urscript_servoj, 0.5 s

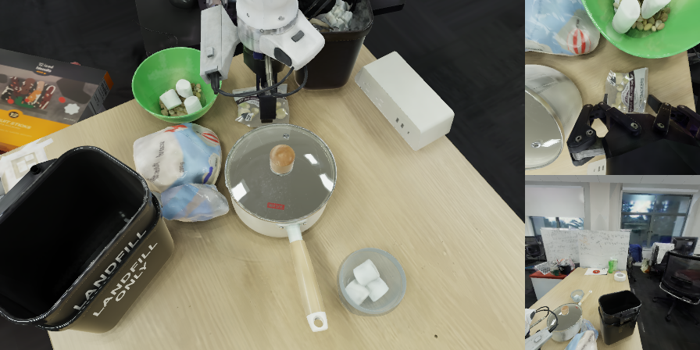R joints -5 21 -5 -151 14 171 -101, 401 -91 13, 0 -1 -100, -97 23 0, 89. Camera 848 -225 632, -43 12 -89, 27 96 0
servoj([-0.0821, 0.3592, -0.0858, -2.6419, 0.2467, 2.9826, -1.7613])
rq_move(0)

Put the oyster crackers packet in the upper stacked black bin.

servoj([-0.1023, 0.4055, -0.0646, -2.6228, 0.2559, 3.0090, -1.7718])
